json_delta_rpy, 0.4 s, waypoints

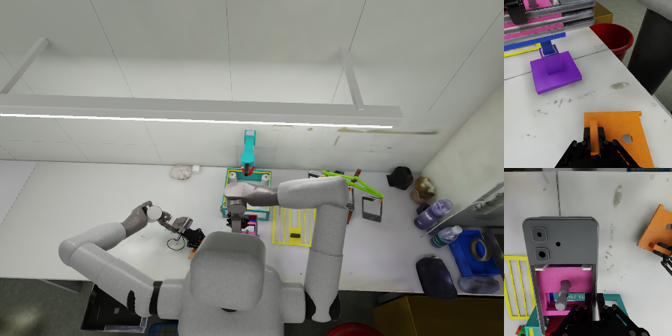R 313 10 158, 0 0 -100, 1 100 0, 8. L 275 157 50, -33 -80 -50, -92 38 0, 10. Camera -126 -46 1235, 57 1 -82, 3 -100 1

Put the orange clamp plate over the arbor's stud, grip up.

{"right": {"position": {"x": 3.0, "y": -4.6, "z": 35.0}, "rotation": {"roll": 0.3, "pitch": 0.2, "yaw": -0.2}, "grip": 0.27}, "left": {"position": {"x": 12.0, "y": -25.3, "z": 37.9}, "rotation": {"roll": -0.9, "pitch": 1.1, "yaw": 5.9}, "grip": 0.00}}
